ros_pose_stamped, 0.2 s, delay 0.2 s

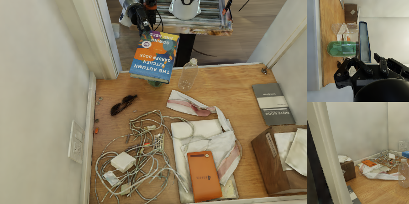R 381 -167 193, 89 46 2, -1 -1 100, 66. Camera 1009 -83 815, -45 -5 -89, -10 100 0
pose: {position: {x: 0.3815, y: -0.1675, z: 0.1927}, orientation: {x: 0.363, y: 0.600, z: 0.610, w: 0.369}}
gripper: {position: 0.0658}

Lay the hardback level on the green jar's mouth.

pose: {position: {x: 0.3809, y: -0.1676, z: 0.1857}, orientation: {x: 0.371, y: 0.604, z: 0.603, w: 0.366}}
gripper: {position: 0.0657}
